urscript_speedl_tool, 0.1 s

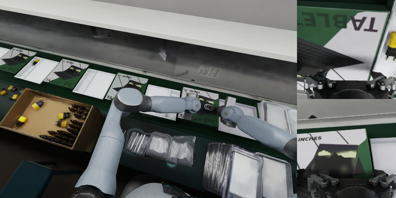R 448 882 465, 8 81 57, 96 9 -26, 103. L 286 881 511, 22 82 54, -97 10 24, 103. Camera 932, 0 85 52, 100 0 0

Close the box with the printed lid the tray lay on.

speedl(in_tool([0.062, -0.014, -0.088, 0.00, 0.00, 0.00]), a=5) # right
rq_move(0) # right
speedl(in_tool([-0.061, -0.012, -0.088, 0.00, 0.00, 0.00]), a=5) # left
rq_move(0) # left
